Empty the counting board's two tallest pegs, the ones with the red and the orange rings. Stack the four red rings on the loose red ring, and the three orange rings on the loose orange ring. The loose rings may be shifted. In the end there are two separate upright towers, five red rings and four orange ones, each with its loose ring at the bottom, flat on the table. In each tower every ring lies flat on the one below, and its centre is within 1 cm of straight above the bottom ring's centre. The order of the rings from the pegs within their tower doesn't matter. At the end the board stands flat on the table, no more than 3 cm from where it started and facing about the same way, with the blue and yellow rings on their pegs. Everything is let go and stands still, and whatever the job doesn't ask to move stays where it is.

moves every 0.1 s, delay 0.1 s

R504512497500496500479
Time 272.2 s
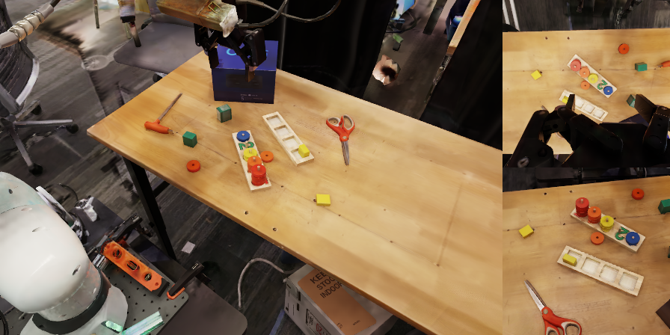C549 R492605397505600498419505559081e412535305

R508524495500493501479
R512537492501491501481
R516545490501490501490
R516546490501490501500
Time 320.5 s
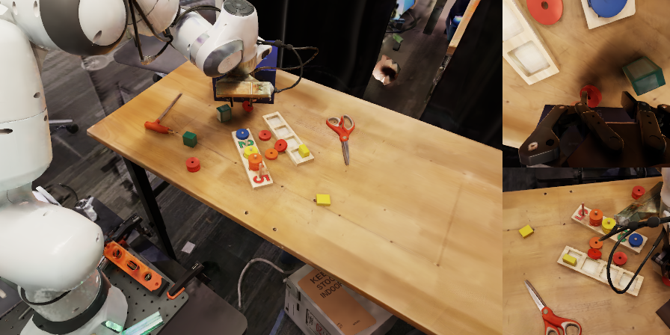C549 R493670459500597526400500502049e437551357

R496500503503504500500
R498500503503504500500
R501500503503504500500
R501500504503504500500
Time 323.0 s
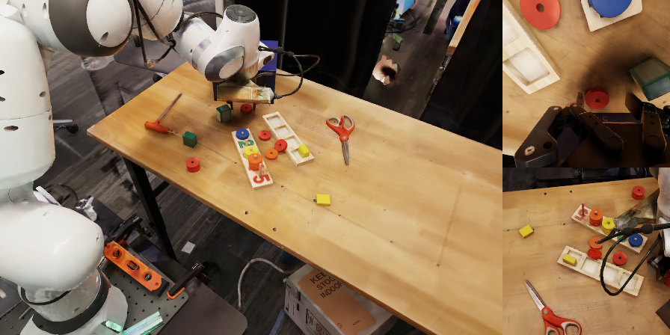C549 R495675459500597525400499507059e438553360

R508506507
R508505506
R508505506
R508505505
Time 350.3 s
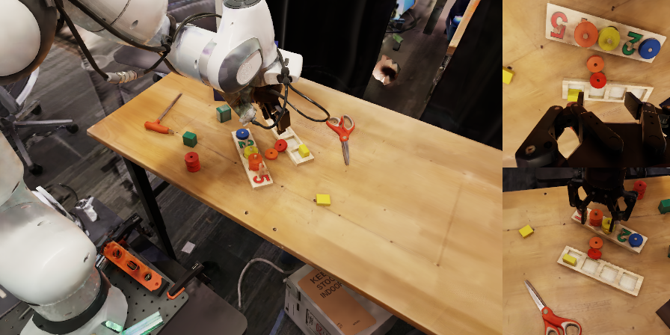C549 R518653415522597513450499587058e433538328

R512515510502498497500
R510515509501498497500
R509516507501498497500
R508516505501498497500
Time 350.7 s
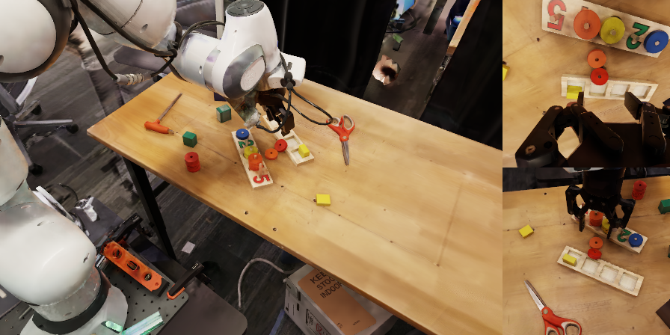C549 R520656417524596515450499586058e435539331

R507517505501498497500
R505516504
R504513503
R503510502
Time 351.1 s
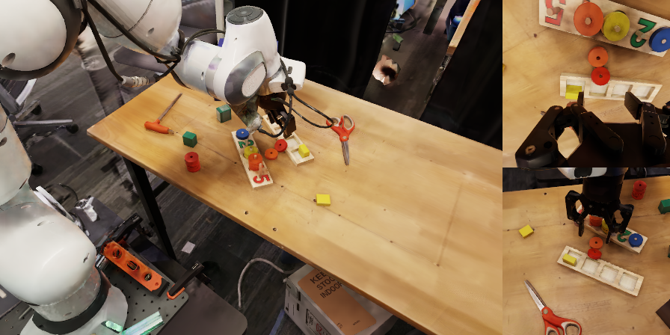C549 R521659417526595516449499586058e436539333

R503508502
R502506502
R502506502
R502506501
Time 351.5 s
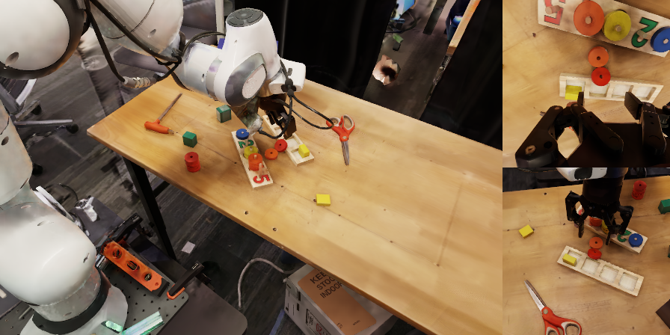C549 R521659417526595516449499586058e437540333

R501505501
R500503501
hold
hold
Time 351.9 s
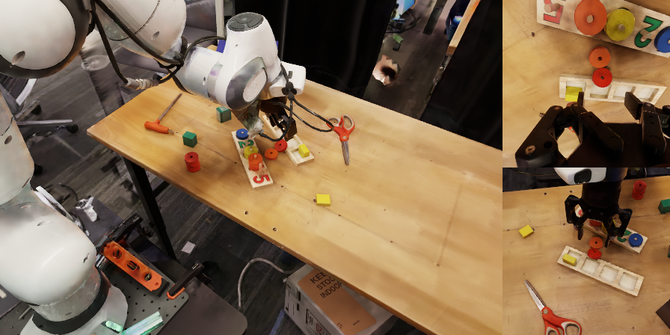C549 R522661417526595516449500586058e438540334

R499498501
hold
hold
hold
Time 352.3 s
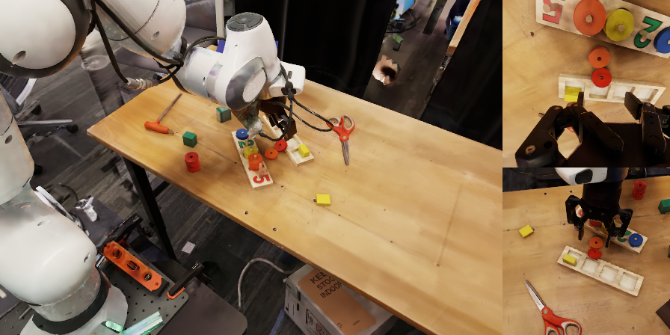C549 R522661418526595516448500586058e438540334

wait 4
R499507500503502496500
R498516501505504493500
R497525500506505491500
R494530499505505493500
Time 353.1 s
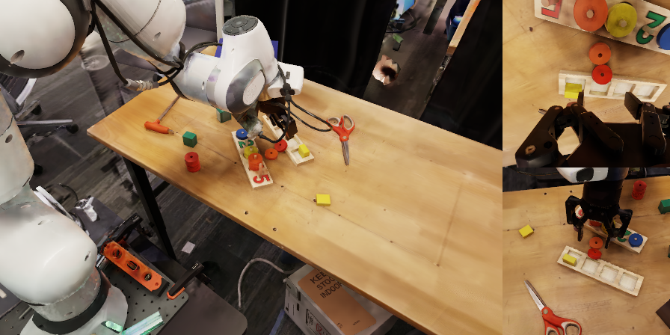C549 R522662418533592519449500586058e438541335

R495529499504505495500
R497523500504505497500
R499519501503504498500
R499516502502503499500
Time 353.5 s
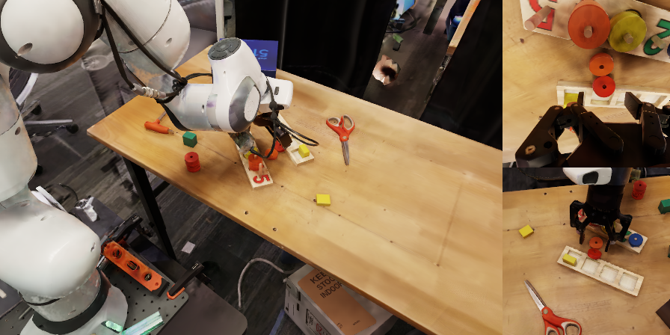C549 R521669418538590521451500587058e439542339

R499515501
R499515501
R500515501
R500514501
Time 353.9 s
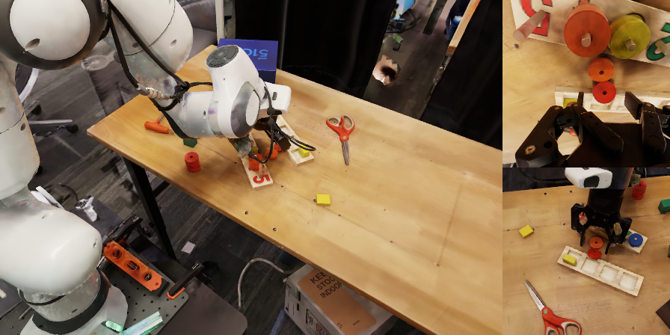C549 R521671418539590521451500587058e439543341

R500512501
R500509501
R500506501
R501505501
